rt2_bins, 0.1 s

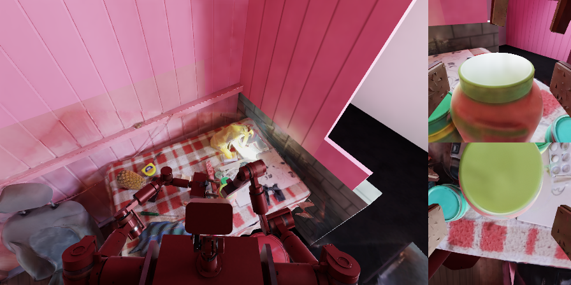R 421 -95 184, 17 12 -98, 60 -80 1, 74. L 454 -19 148, -9 -99 -10, -100 9 0, 73. Camera -80 -17 1224, 63 2 -78, 3 -100 0

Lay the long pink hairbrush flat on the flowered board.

0 128 128 129 128 128 128 0 128 128 128 128 128 128 0
